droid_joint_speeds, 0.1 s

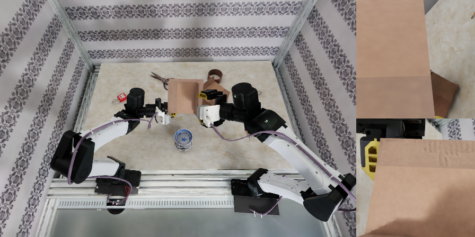R joints 41 60 62 -30 -21 -66, 214 -39 315, 39 81 -43, 66 8 75, 71. L joints -20 72 33 18 51 67, 264 58 205, 26 -94 -23, -65 0 -76, 2. Camera -193 -7 925, 50 6 -87, 9 -100 -2

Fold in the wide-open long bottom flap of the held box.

[0.08, 0.07, -0.01, 0.12, 0.07, 0.00, 0.24, 0.00, 0.00, 0.00, 0.00, 0.00, 0.00, 1.00]
